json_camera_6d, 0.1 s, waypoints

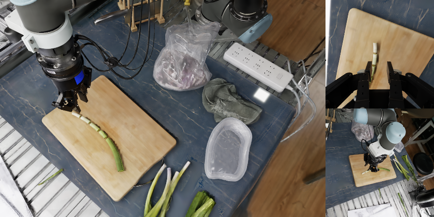R -226 -15 757, -4 50 87, 42 -78 47, 31. Camera 754, 4 -49 -87
{"arm": {"position": [-0.226, -0.015, 0.757], "rotation": [-0.908, -0.380, 0.176, 0.416, -0.779, 0.468], "gripper": 0.031}}

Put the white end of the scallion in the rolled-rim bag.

{"arm": {"position": [-0.247, 0.000, 0.783], "rotation": [-0.923, -0.351, 0.160, 0.383, -0.793, 0.473], "gripper": 0.031}}
